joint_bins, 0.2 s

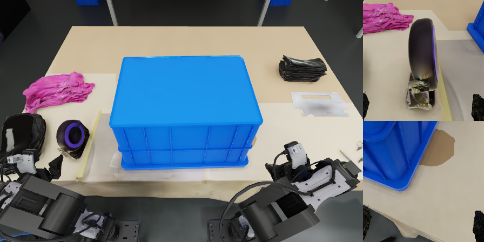R joints -66 78 57 -66 -47 -86, 208 -387 160, 68 26 -68, 36 -93 0, 93. L joints 74 86 46 -19 66 56, 235 470 156, 94 -7 -34, -8 -100 1, 93. Camera -81 -23 849, 57 -1 -82, -1 -100 1

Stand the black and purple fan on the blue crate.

128 127 128 127 129 129 255 124 132 121 152 131 112 254
